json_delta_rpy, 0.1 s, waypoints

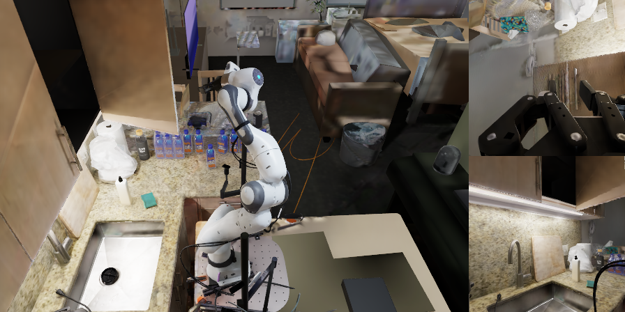R 29 -468 884, 65 -62 -43, 69 72 2, 33. Camera 17 964 1626, -7 -77 -63, -100 10 0

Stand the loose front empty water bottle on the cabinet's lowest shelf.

{"arm": {"position": {"x": -19.2, "y": -25.4, "z": -19.1}, "rotation": {"roll": 1.8, "pitch": 1.7, "yaw": -10.9}, "grip": 0.40}}
